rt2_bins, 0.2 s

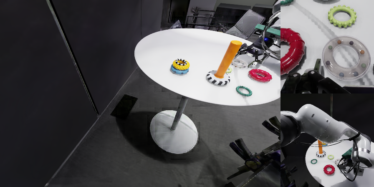R 583 -246 12, 0 77 -64, 100 0 0, 88. Camera 272 544 403, 63 -30 -72, -43 -90 0

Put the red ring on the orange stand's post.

0 126 123 133 128 128 128 0
